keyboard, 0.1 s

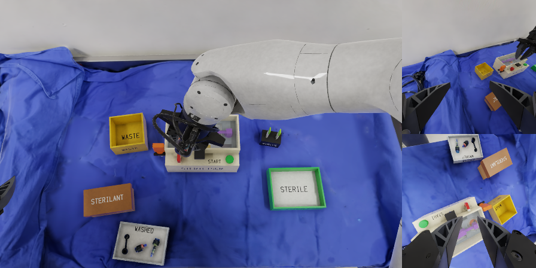R -39 660 248, -27 96 -7, -90 -23 36, 31. L -396 544 136, 28 59 76, 94 1 -35, 90. Camera 825, 0 93 37, 100 0 0

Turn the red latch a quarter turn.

R> a4 f7 s4 i1 q3 l2 x1
